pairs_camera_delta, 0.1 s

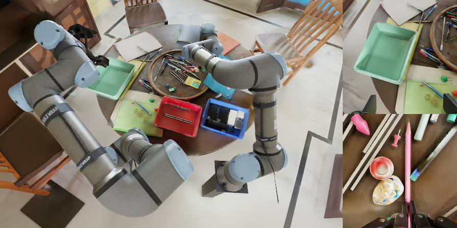R 202 -337 1326, -1 47 88, 7 -88 47, 6. L -331 -214 824, 2 1 100, 100 6 -2, 87. Camera 1017, 1 -48 -88

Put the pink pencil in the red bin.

R: position x=+1 y=-2 z=-6 grip=-6 | L: grip=+1
